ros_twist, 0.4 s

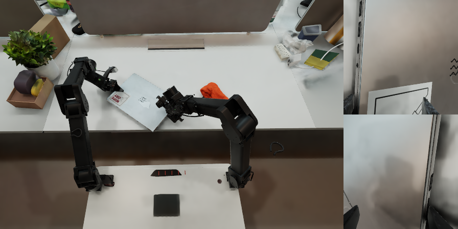R 348 8 31, 36 40 -84, -51 -67 -54, 64. L 482 256 32, -1 -68 -74, -48 -65 60, 63. Camera -122 -23 871, 47 -1 -88, -2 -100 0

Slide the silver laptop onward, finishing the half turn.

right_twist: {linear: {x: 0.139, y: 0.069, z: 0.000}, angular: {x: -0.05, y: 0.02, z: 0.68}}
right_gripper: {position: 0.062}
left_twist: {linear: {x: 0.023, y: 0.090, z: 0.003}, angular: {x: 0.05, y: 0.18, z: 0.44}}
left_gripper: {position: 0.061}
